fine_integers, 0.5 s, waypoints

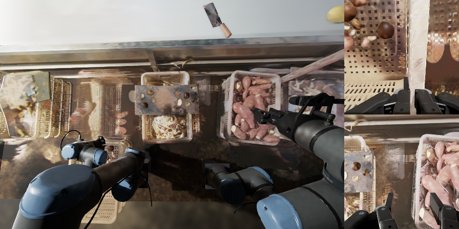R 379 -332 690, 46 0 -89, 0 -100 -1, 50. L 200 517 248, 0 -1 -100, 100 -5 0, 6. Camera 308 3 1171, 12 3 -99, 0 -100 -3
37910,-33211,68955,-30465,71,-7477,5016,20041,51707,24811,22688,21667,-105,602

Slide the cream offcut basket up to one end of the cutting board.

37909,-33211,68956,-30465,71,-7477,5023,21841,51709,25411,22685,21638,-101,11
